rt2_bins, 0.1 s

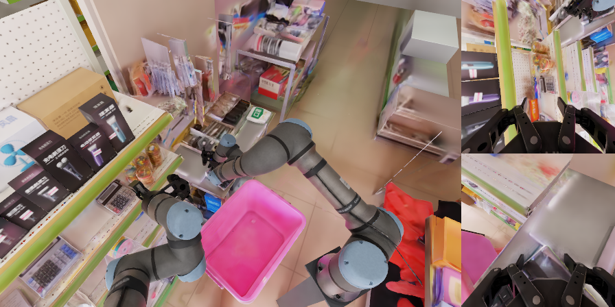R 747 -93 22, 11 36 -93, 95 -30 0, 88. L 461 224 505, 73 36 -58, -52 -26 -82, 71. Camera 16 107 1186, 56 -26 -79, -42 -91 0

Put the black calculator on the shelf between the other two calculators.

0 129 123 128 128 128 129 1 127 127 130 128 128 127 52
